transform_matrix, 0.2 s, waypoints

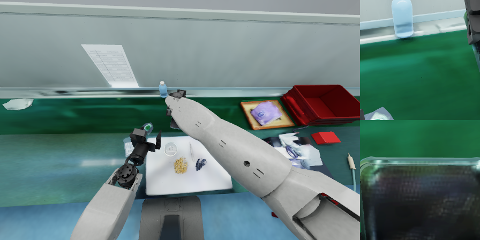R 658 -60 111, 39 -10 -91, -21 -98 2, 81. L 545 83 130, 93 -23 -29, -25 -97 0, 89. Base. Camera 344 -34 609, 47 -5 -88, -3 -100 4
right matrix: 0.895 -0.208 0.394 0.658 -0.183 -0.978 -0.101 -0.060 0.407 0.018 -0.913 0.111; gripper: 0.081
left matrix: 0.281 -0.246 0.928 0.545 -0.075 -0.969 -0.234 0.083 0.957 -0.004 -0.291 0.130; gripper: 0.089
base: 0.000 0.000 0.000

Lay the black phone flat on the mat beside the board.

right matrix: 0.892 -0.227 0.391 0.673 -0.202 -0.974 -0.104 -0.019 0.404 0.014 -0.914 0.122; gripper: 0.065
left matrix: 0.281 -0.246 0.928 0.545 -0.075 -0.969 -0.234 0.085 0.957 -0.004 -0.291 0.134
